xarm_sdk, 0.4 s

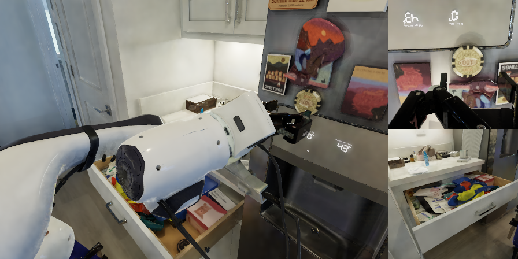R 377 -430 417, 91 -41 -1, 41 91 2, 68. Camera -82 -460 581, 79 43 -45, 48 -88 0
arm.set_servo_cartesian([377.3, -430.1, 416.8, 109.3, 88.9, 85.0])
arm.set_gripper_position(659)

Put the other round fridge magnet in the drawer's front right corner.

arm.set_servo_cartesian([390.1, -432.2, 418.9, 212.1, 89.7, 188.7])
arm.set_gripper_position(665)
